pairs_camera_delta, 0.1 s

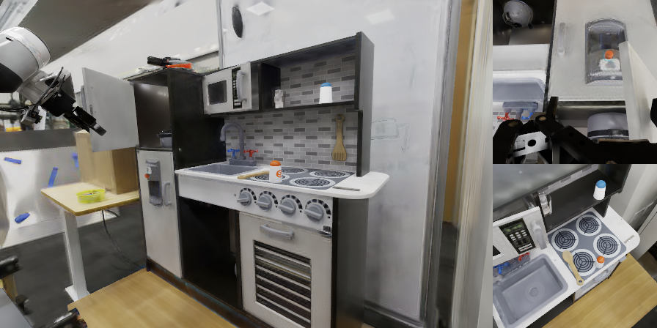R -485 -99 802, 53 60 60, -71 -7 70, 89. Camera 146, -3 -99 -15

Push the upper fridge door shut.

position x=+69 y=-7 z=-12 rotation rx=+0.4 ry=-3.0 rz=-0.5
